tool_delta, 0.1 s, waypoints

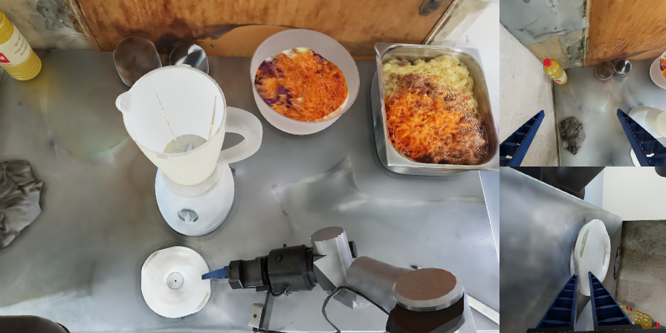R -46 844 57, -87 49 -7, -49 -87 -4, 15. L -433 366 378, 8 82 57, 99 0 -13, 101. Camera 873, 5 94 35, 100 -5 0

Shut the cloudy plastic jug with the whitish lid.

R501498499500501499485
